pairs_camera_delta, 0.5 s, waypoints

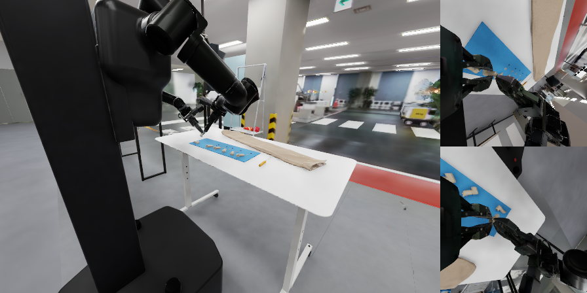R -100 -110 1110, -48 58 66, 25 -63 74, 11. L -125 -97 1132, 56 68 -47, -29 -38 -88, 15. Camera 361, 0 -94 -33

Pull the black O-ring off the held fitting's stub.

R: position x=-1 y=+2 z=+2 rotation rx=-0.2 ry=+0.0 rz=+0.0 grip=-1 | L: position x=+1 y=+0 z=+0 rotation rx=+0.0 ry=+0.1 rz=-0.1 grip=-15
